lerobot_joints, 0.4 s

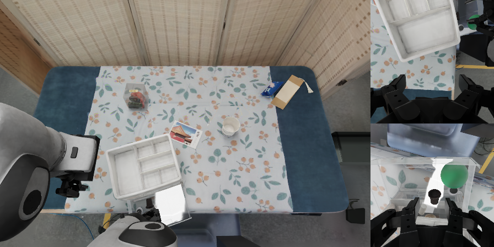R joints 88 -7 -23 -152 -32 144 -147, 210 117 155, 26 -8 -96, -22 97 -14, 41. L joints 0 -41 -1 -154 1 113 46, 327 253 319, 0 3 -100, -100 2 0, 85. Camera 230 -19 864, 38 0 -92, -1 -100 -1
{"right_j1.pos": 87.8, "right_j2.pos": -6.9, "right_j3.pos": -23.2, "right_j4.pos": -152.0, "right_j5.pos": -32.1, "right_j6.pos": 143.6, "right_j7.pos": -147.4, "right_grip.pos": 49, "left_j1.pos": 0.1, "left_j2.pos": -41.3, "left_j3.pos": -0.8, "left_j4.pos": -154.1, "left_j5.pos": 1.1, "left_j6.pos": 112.6, "left_j7.pos": 45.7, "left_grip.pos": 100}

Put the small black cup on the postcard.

{"right_j1.pos": 86.6, "right_j2.pos": 1.1, "right_j3.pos": -24.5, "right_j4.pos": -151.1, "right_j5.pos": -31.4, "right_j6.pos": 151.4, "right_j7.pos": -148.1, "right_grip.pos": 49, "left_j1.pos": 0.1, "left_j2.pos": -41.3, "left_j3.pos": -0.8, "left_j4.pos": -154.1, "left_j5.pos": 1.1, "left_j6.pos": 112.6, "left_j7.pos": 45.7, "left_grip.pos": 100}
